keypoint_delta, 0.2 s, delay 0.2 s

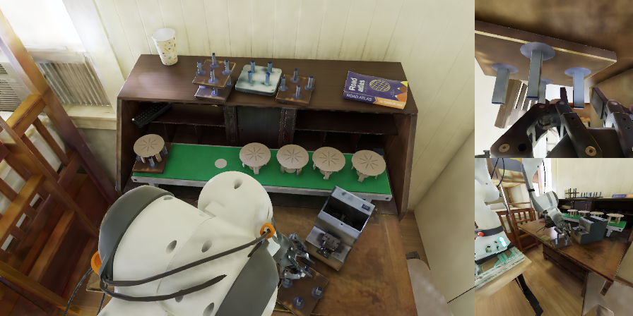R 167 913 326, 73 63 -27, 35 0 94, 36. Camera 947, -3 77 63, 100 4 0

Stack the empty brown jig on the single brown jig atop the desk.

R499498498512500533488500466
